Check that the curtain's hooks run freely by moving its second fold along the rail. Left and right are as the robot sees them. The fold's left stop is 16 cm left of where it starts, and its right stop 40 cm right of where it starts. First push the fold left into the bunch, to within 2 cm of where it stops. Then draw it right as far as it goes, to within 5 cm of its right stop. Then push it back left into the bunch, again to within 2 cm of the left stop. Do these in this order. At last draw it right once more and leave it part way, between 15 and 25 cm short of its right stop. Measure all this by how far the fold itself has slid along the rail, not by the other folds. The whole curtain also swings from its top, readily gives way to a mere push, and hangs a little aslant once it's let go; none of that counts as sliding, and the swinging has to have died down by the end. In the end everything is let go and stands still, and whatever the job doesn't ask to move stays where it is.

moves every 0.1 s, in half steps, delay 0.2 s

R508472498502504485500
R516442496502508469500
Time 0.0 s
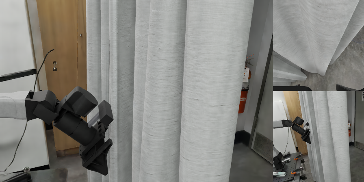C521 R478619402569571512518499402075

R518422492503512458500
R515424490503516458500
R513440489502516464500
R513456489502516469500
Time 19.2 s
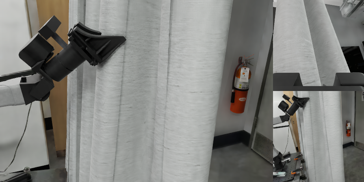C521 R491525406579438498506512401015

R513514494504504505490
R513514494501502505490
R512512495501502505490
R512512495
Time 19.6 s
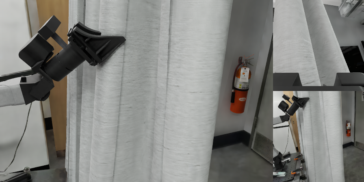C521 R491525406579439497506513401016

R512512495
R511512497
R511512497
R511510497
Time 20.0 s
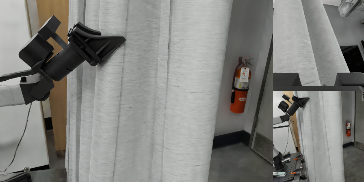C521 R491525406579439496506514401017

R511510497
R511510497
R510510499
R509510500
R509510500
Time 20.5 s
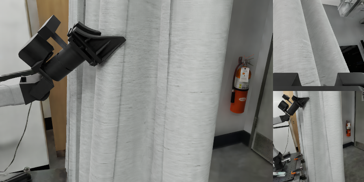C521 R491525406579439496506515401017

R509510500
R509510500
R509510500
R506510501
R506508501
R511502493497502501490
R524486470498504496490
R540466438496504491490
R551444403493504484490
R546430374489502482490
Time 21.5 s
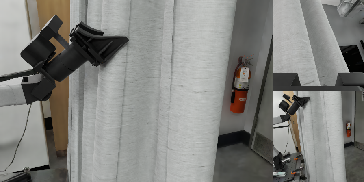C521 R496524402578438495505514401018

R534424356486500480490
R514428351485498482490
R500440359487496486490
R491460382489494491490
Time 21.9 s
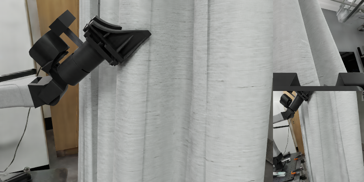C521 R506515377574433497501506400019

R492482422495492497490
R500500461500492500490
R510512487503492502490
R515516495503494502490
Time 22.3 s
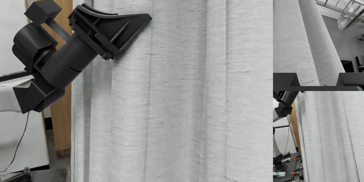C521 R503508361571429501500499400019

R515514490
R512512484
R509510480501506498490
R508508477501508498490
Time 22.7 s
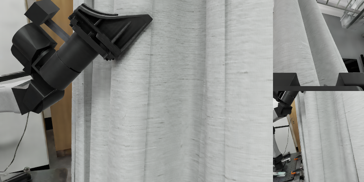C521 R504509363572431504507501400019

R507508476501508498490
R506508478503508499490
R506508478502508501490
R506508478502508501490
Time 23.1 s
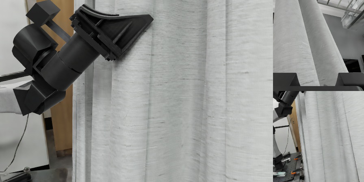C521 R504509363571430505507500400019

R506508478502508501490
R506508478502508501490
R506508478503508499490
R506508478502508501490
R506508478502508501490
R504508477502508501490
R504508477502508501490
R506508478502508501490
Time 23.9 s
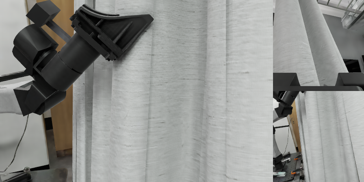C521 R504509363571430505507500400019

R520514454502508501490
R533520429500508500490
R542526411500510500490
R548536403502512504490
R552546401507512508490
R559554398509514512490
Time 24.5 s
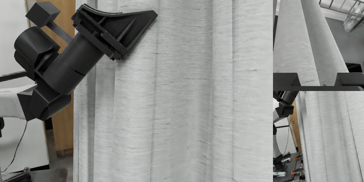C521 R506506358567426509509496400018

R563560393513514514490
R566566388514516515490
R569572383518516517490
R563574393517518519490
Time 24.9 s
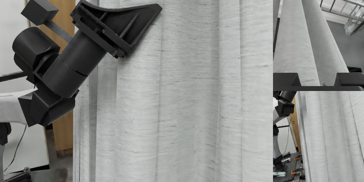C521 R507504353564424511509494401017

R565578390519518520490
R563578398519518520490
R567580391519518520490
R565580399517518519490
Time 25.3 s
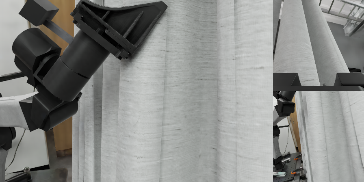C521 R509503348564424510509495401017

R566580393517520519490
R562580400516520521490
R564580392516520521490
R566580385516520521490
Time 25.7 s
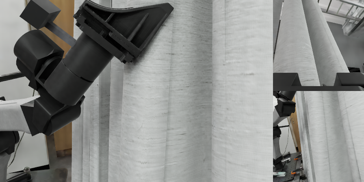C521 R510503345564424509509497400017

R563580393516520521490
R558580406516518521490
R556582414516518521490
R557580417514518520490
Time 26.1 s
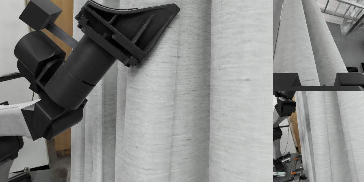C521 R512503341564424507508498400017

R557580417514518520490
R544574435514518520490
R536568449516518521490
R530564460516518521490
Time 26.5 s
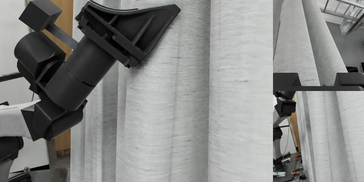C521 R511504341564424507508498400017

R529560466514518520490
R524544482512514519490
R519528495510510519490
R521528496510508519490
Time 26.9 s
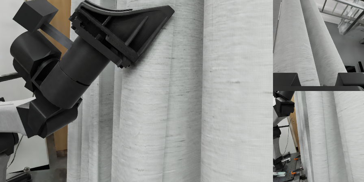C521 R509504341565424503505500400018

R519528495505506515481
R517526494505506512481
R517526494505506512481
R516526493503506511490
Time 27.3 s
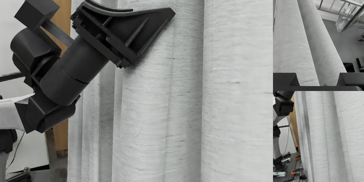C521 R510504341568426501505503400020

R516526493503506511490
R516524493503506511490
R517522491504504509490
R515520490503504506490
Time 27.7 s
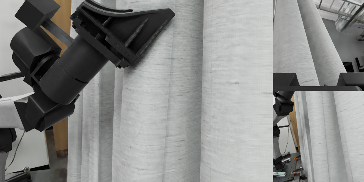C521 R510505342569428500503503400020

R513518489
R512516486
R511514485
R511514485
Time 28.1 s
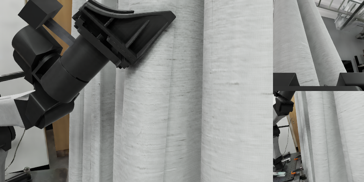C521 R511506343570429499503504400020

R511512485
R509512484
R511512485
R510512487
R508512486
R510512487
R511512485
R509512484
R511512485
R510512487
R508512486
R524524466499502502490
R539536444497502501490
R545544434
R545552425501506503490
R543562416506510506482
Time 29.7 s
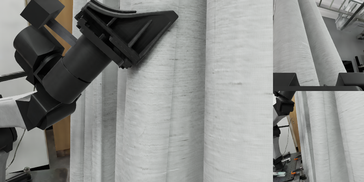C521 R512505342569428502504501400019

R541568408510514506483
R543572405512516507483
R545576401514516508490
R545578401514518508490
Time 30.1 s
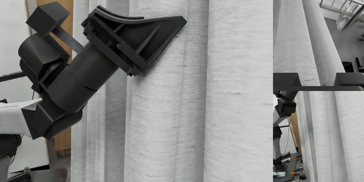C521 R514508338569428501502501400017

R544582403514518508490
R544590407515518511490
R544594410514518515490
R544602410515520518490
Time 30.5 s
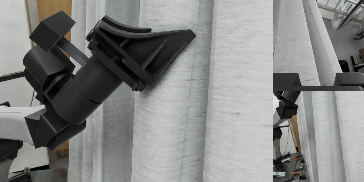C521 R517512333569428495498506400017

R543606412516520521490
R544616415517520523490
R548622417517518526490
R553626415517516526490
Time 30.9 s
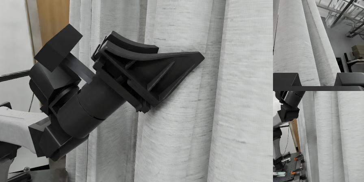C521 R519518327571431486491511401017

R556626414517512526490
R559628414517510523490
R560632415518508524490
R559636416518508524490
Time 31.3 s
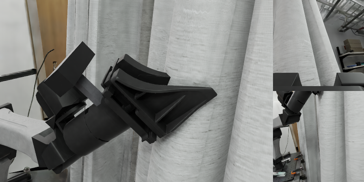C521 R523528320575437478484515402016

R560638419518506524490
R548612440514502520490
R536584461510498515490
R516562509507494511490
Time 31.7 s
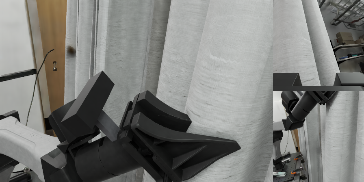C521 R529542310578446469477521405016

R496556539506494510490
R488560558506494513490
R496550544506494510490
R498546552504492509490
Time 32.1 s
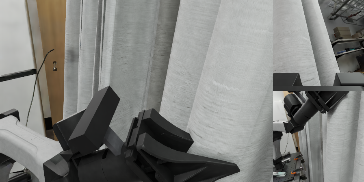C521 R527547315581450468477524406015

R493542565505492507490
R488544578504490509490
R495532562503490506490
R498528561501488505490
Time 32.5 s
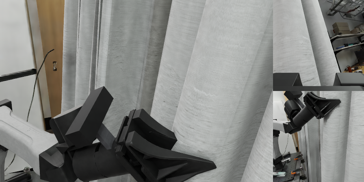C521 R523552323583455466475526407015

R499524559500488504490
R498522561500488504490
R502516549499488502490
R504514549499486502490
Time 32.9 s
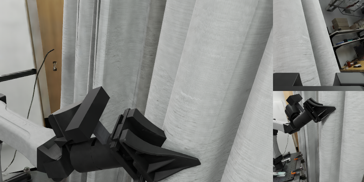C521 R521556329584459465475528407015

R504512549498486503490
R504512549496484502490
R505510547496484502490
R507510548496484502490
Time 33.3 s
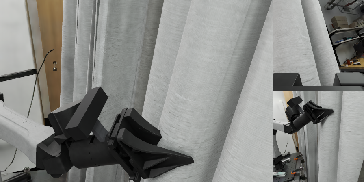C521 R520558332584460464474529408015

R506510550496484502490
R508510551496484502490
R508510551496482502490
R509506544496482502490
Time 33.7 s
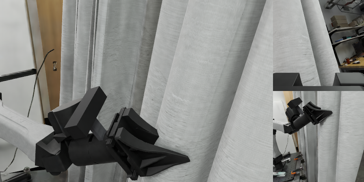C521 R519559335585461463474529408015

R511504541495482501490
R510502538496482500490
R510502538496482500490
R510504538496482500490
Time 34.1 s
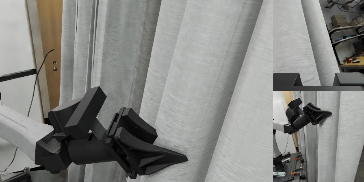C521 R519560336585462463474530408015

R510504538496482500490
R511504536495484501490
R512502532495484501490
R510500527495486501490
R507498520496488500490
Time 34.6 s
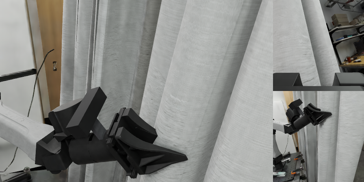C521 R520561338586462465476529408015

R505496515497492501490
R503494511498494499490
R502492508
R501492505
